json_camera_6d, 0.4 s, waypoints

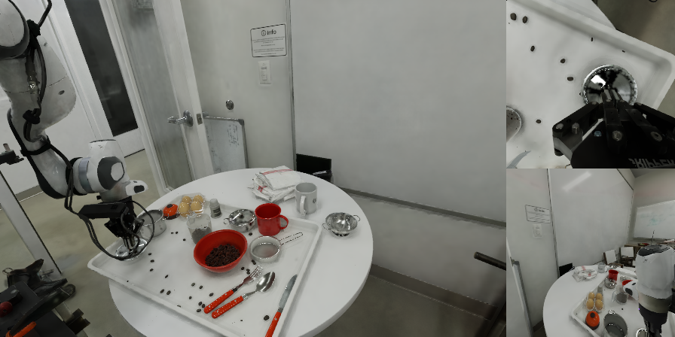R -401 245 850, 10 95 28, -99 6 16, 3. Camera 610, -11 -89 -44
{"arm": {"position": [-0.401, 0.245, 0.850], "rotation": [-0.134, 0.296, -0.946, -0.986, 0.056, 0.157], "gripper": 0.003}}

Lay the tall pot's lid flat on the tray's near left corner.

{"arm": {"position": [-0.410, 0.262, 0.856], "rotation": [-0.159, 0.275, -0.948, -0.984, 0.038, 0.176], "gripper": 0.000}}
